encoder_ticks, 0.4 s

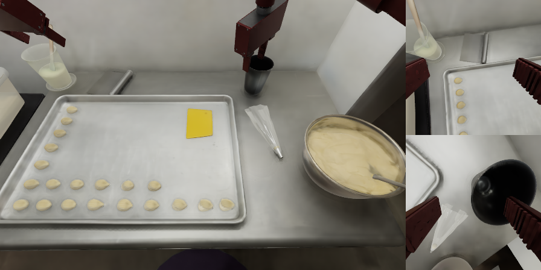R joints 30 95 -7 -25 95 95 -16, 744 -163 159, 11 -8 -99, 71 -70 13, 69. L joints -54 34 16 -105 -91 73 -42, 665 413 272, 56 -8 -82, -14 -99 0, 92. Base. Head 0 54. Camera 182 1 534, 58 0 -82, 0 -100 0
2394,3127,1974,1761,3134,3130,1865,69,1434,2432,2227,852,1015,2880,1575,92,0,0,2048,2048,2666

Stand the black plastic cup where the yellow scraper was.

2366,3120,1966,1741,3130,3099,1879,31,1434,2432,2227,852,1015,2880,1575,92,0,0,2048,2048,2665
